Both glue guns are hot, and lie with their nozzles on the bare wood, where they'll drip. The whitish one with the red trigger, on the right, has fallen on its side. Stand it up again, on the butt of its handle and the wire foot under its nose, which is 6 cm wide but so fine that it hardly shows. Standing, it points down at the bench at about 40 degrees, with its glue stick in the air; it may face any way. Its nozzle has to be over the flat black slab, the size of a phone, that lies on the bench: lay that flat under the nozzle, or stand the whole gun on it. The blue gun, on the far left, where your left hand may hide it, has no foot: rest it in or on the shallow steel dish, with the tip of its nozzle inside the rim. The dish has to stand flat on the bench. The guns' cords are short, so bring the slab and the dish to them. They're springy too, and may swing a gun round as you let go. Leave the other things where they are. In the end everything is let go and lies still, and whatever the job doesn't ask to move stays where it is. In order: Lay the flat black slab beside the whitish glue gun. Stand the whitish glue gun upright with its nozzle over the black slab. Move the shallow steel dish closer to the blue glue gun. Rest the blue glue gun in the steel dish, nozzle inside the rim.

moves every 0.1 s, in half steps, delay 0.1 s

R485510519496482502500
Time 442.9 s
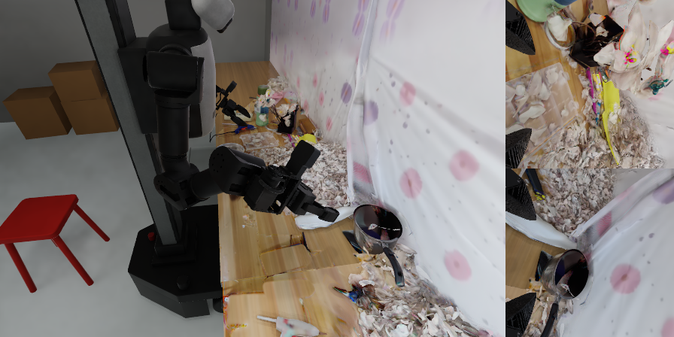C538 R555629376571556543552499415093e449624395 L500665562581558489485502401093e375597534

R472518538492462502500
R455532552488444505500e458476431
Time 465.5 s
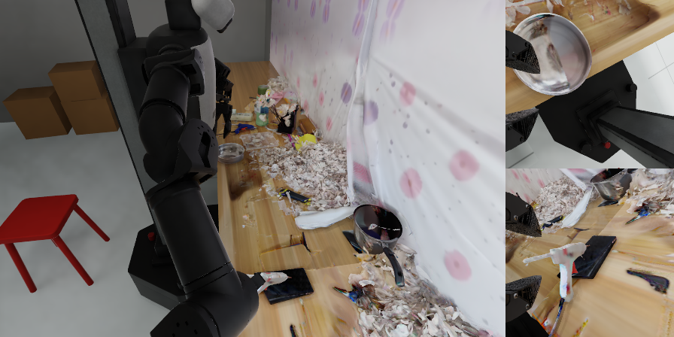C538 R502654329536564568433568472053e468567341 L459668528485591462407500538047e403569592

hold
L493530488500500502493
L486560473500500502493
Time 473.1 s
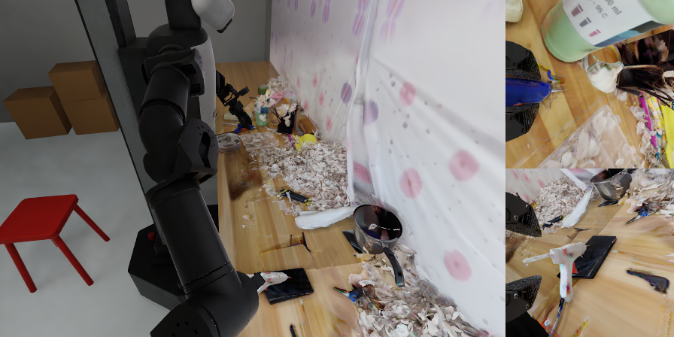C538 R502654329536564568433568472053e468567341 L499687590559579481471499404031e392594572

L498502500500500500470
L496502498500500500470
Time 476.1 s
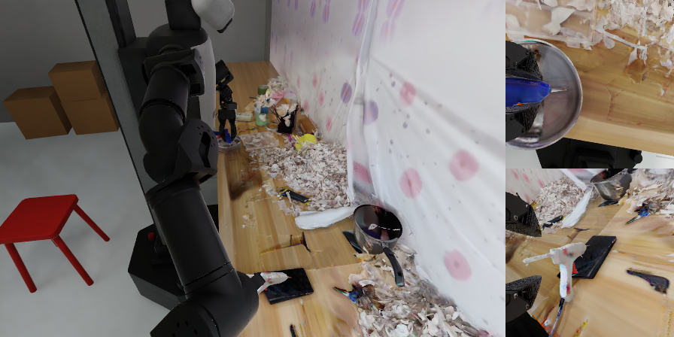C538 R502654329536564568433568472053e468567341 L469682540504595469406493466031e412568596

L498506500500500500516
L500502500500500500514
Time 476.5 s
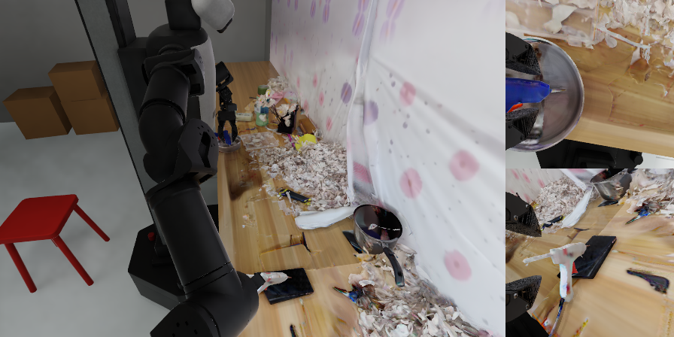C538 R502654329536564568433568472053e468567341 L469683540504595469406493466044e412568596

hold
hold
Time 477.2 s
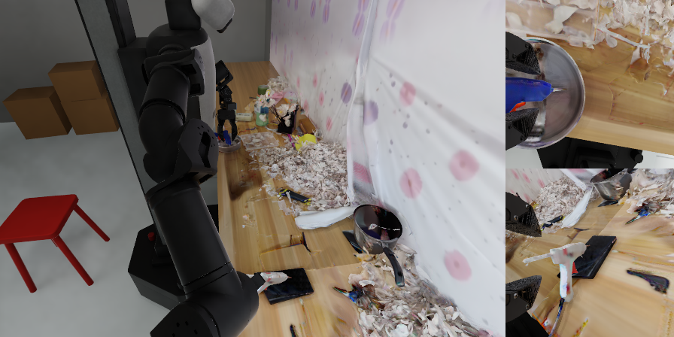C538 R502654329536564568433568472053e468567341 L469680541503595469406492466045e410567596

L505422514
L505436512
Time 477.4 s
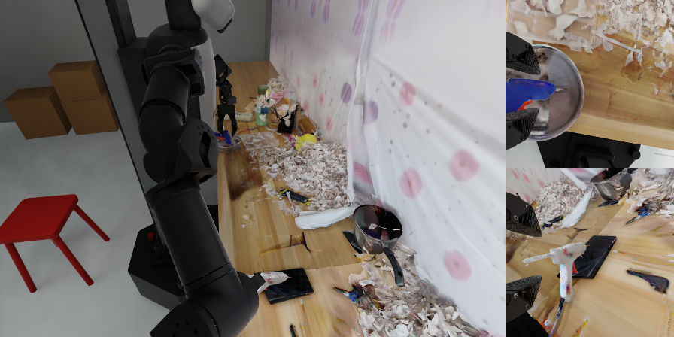C538 R502654329536564568433568472053e468567341 L469673542503595469406492466045e405566594

L505450512
L504474506
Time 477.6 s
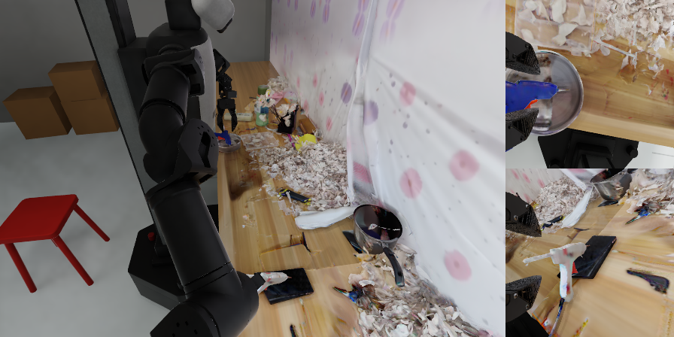C538 R502654329536564568433568472053e468567341 L469667543503595469406492466045e400564592

L504490504
hold
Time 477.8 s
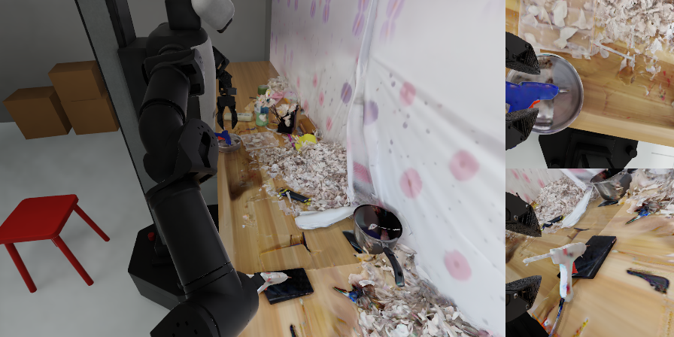C538 R502654329536564568433568472053e468567341 L469665543504595469406493466045e399563592

hold
hold
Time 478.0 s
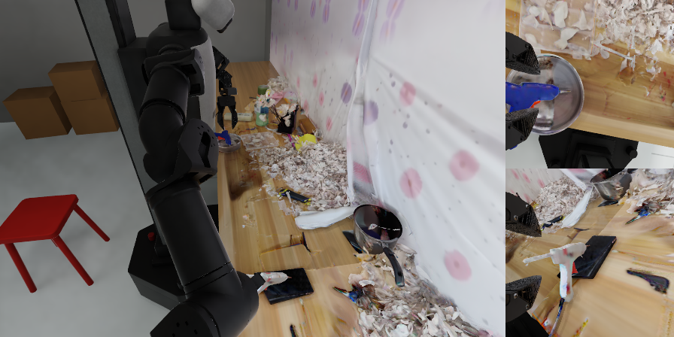C538 R502654329536564568433568472053e468567341 L469665543504595469406493465045e399563592

hold
hold
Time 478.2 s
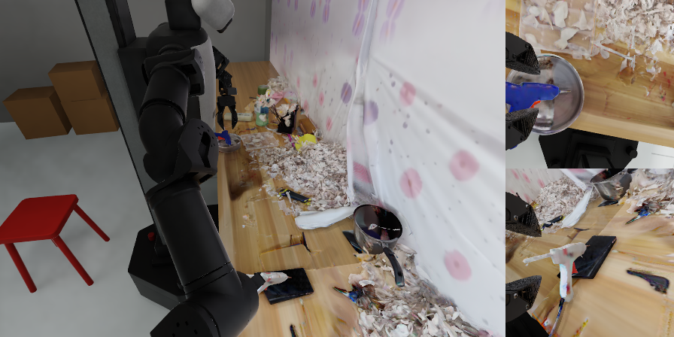C538 R502654329536564568433568472053e468567341 L469665543504595469406493465045e399563592

hold
hold
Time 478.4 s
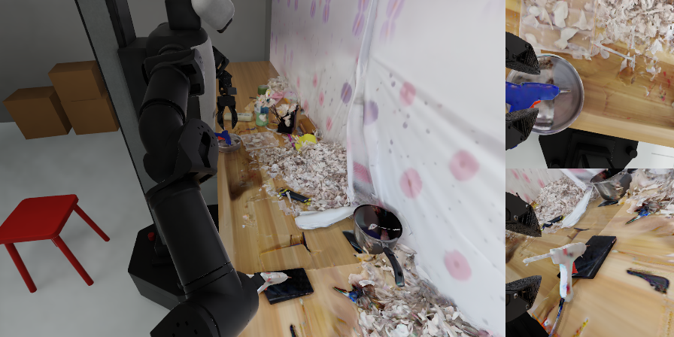C538 R502654329536564568433568472053e468567341 L469665543504595469406493465045e399563592

hold
hold
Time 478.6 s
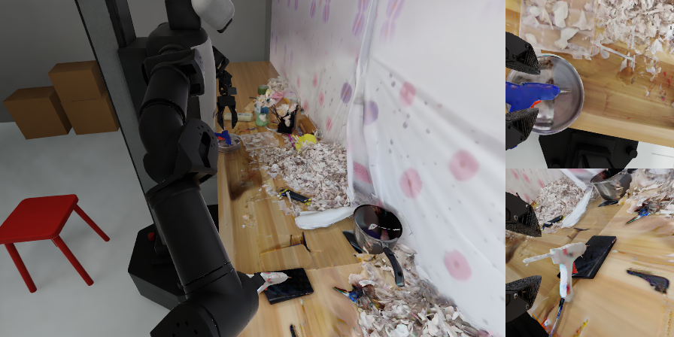C538 R502654329536564568433568472053e468567341 L469665543504595469406493465045e399563591

hold
hold
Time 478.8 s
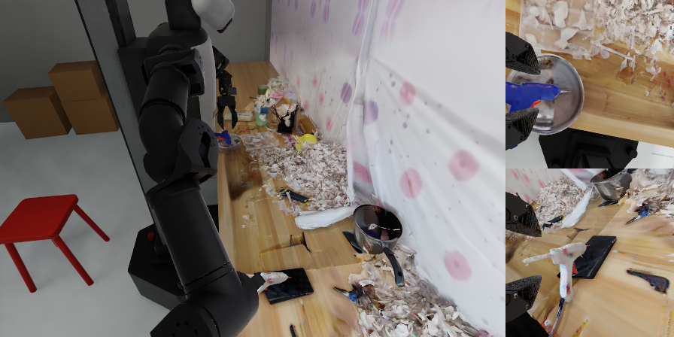C538 R502654329536564568433568472053e468567341 L469664543504595469406493465045e399563591

hold
hold
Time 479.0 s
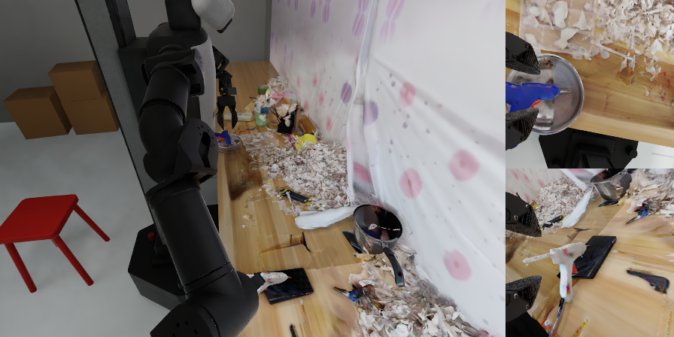C538 R502654329536564568433568472053e468567341 L469664543504595469406493465045e399563591

done
